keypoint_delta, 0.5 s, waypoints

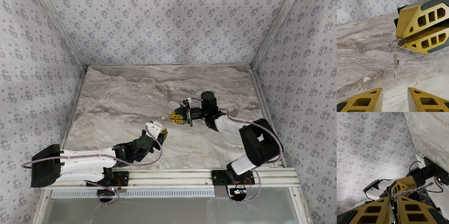R 11 762 417, -99 12 -11, 16 91 -38, 5. L -38 787 368, 53 32 79, 84 -4 -55, 23. Camera 947, -1 86 51, 100 1 0

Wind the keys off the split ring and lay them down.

R500499500501505502500496507 L500500500504500498496500502
